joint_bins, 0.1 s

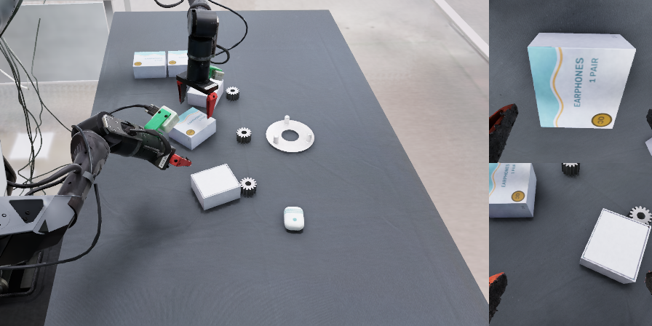R joints 9 108 -29 -67 -50 52, 324 -210 144, 52 49 -71, 69 -73 0, 99. L joints -26 166 -82 10 82 -127, 391 24 92, -11 -12 -99, 69 -73 1, 99. Camera 369 -921 820, 12 70 -71, 99 -14 4

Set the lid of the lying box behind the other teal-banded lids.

128 128 128 128 128 128 255 128 127 129 128 128 128 255
